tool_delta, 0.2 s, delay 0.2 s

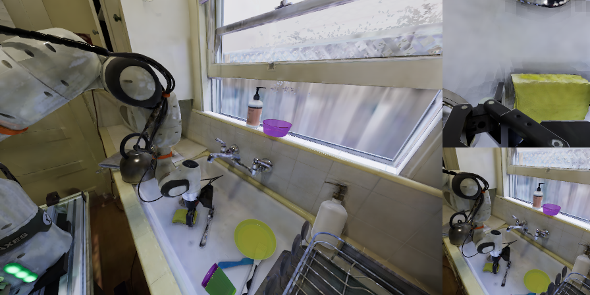R -142 680 489, -5 100 -3, -2 -3 -100, 88. Camera 499, 1 46 89, 100 -1 0

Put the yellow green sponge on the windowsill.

R497501495500499501447
